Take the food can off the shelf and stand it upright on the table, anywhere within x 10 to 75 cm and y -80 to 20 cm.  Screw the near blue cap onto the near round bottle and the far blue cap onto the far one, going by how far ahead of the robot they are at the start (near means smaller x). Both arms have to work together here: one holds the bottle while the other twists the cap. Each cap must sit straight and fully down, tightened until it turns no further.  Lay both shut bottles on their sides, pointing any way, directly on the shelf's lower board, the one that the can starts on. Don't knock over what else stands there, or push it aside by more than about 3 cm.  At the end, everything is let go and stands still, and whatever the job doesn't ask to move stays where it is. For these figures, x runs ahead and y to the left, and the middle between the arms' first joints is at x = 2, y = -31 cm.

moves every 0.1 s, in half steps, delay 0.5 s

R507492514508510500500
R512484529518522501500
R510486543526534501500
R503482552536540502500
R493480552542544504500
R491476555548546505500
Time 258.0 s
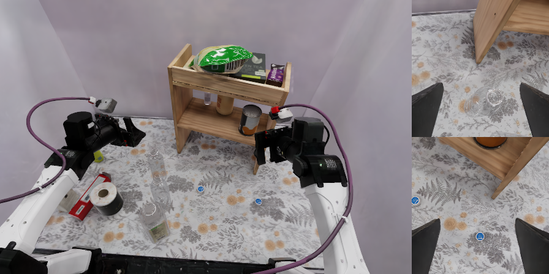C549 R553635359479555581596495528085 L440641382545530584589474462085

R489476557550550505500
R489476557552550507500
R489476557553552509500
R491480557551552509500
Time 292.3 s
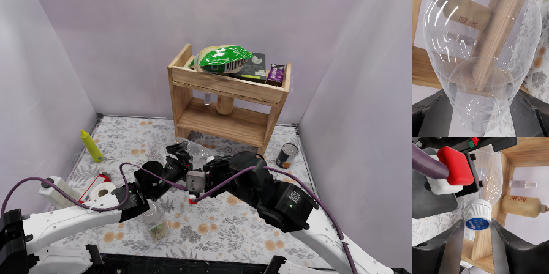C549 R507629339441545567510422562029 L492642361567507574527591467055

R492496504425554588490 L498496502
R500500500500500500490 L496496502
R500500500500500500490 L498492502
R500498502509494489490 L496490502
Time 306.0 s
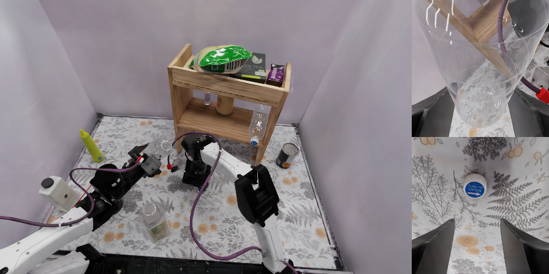C549 R502703361487599501517502599051 L460647365558497581565562456054

L504512498494502502490
L504508498
L504504498
hold
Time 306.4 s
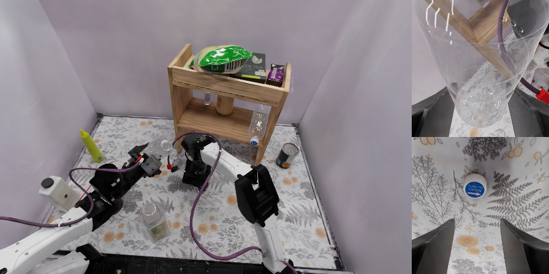C549 R502703361487599501517502599051 L461647365558497581564563456054

hold
hold
hold
hold
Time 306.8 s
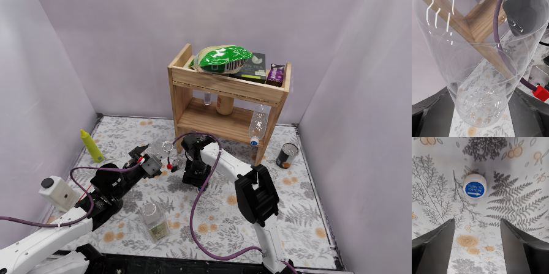C549 R502703361487599501517502599051 L461649365559500581563563454054

R494510506502502502500
R485522513506502504500
R484542509
R484558503502500502500
R488564495500500498500
R488562495498500498500
R490552497
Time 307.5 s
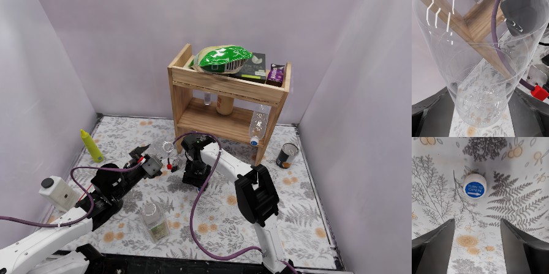C549 R501704362486599502517501599052 L461649365559500581563563454054

R494542498
R494534498
R496528498
R498528496496502496500
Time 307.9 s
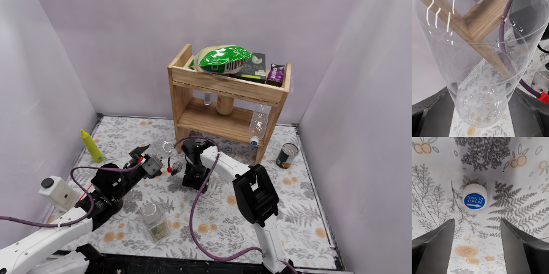C549 R500710361486599502516500599052 L461649365559500581563563454054

R498528496496502496500
R498526496496502496500
R498518496
R500506498
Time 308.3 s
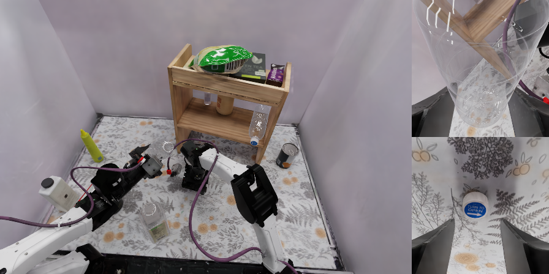C549 R500711361485599503516500599052 L461649365559500581563563454054

hold
R502496502500500500460
R502496502500500500460
R502496502500500500460
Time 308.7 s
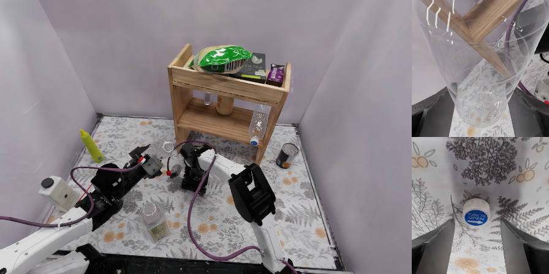C549 R500715360487599500517502599052 L461649365559500581563563454054

R502496502500500500472
R502496502500500500472
R500498502500500500472
R500498502
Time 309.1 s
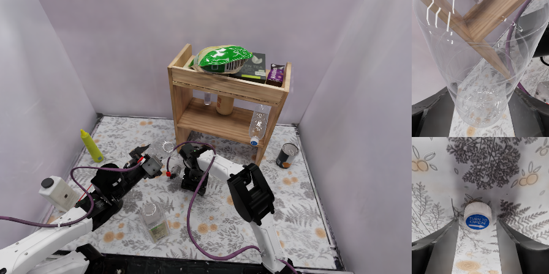C549 R500715360487599500517502599029 L461649365559500581563563454054

R500496502
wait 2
R506486498500498498490
R512476493498496496490
R506460504510488503490
R497444518525478511490
R501440514535468516490
R508438502541460516490
R515440485543456516490
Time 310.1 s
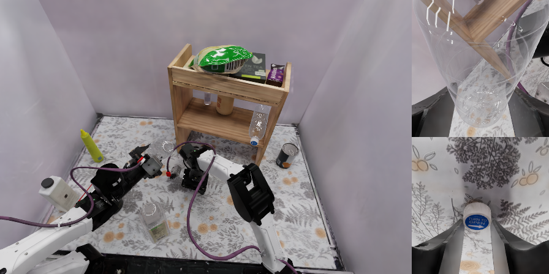C549 R500715360488599499517503598029 L461649365559500581563563454054

R515444479543452514490
R513444475543450512490
R513442473545448510490
R511434473545450510490
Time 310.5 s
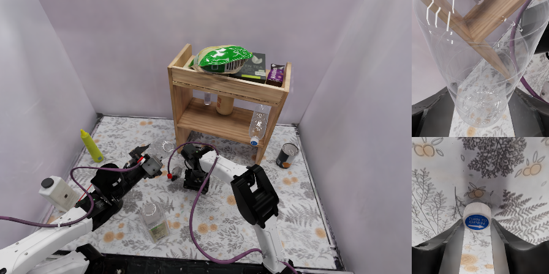C549 R503711358485599505508496600029 L461649365559500581563563454054

R512428471545450510490
R509420473547450509490
R508416471546450507490
R508412471544452506490
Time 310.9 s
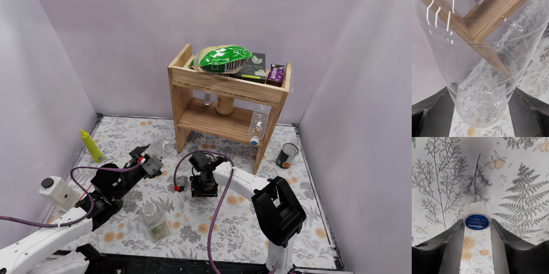C549 R508705352479596516488481597029 L461649365559500581563563454054

R508410469544454504490
R505434480532466502490
R507438476530466500490 L502496502504498506490
R507440474528466498490 L506492504511498511490
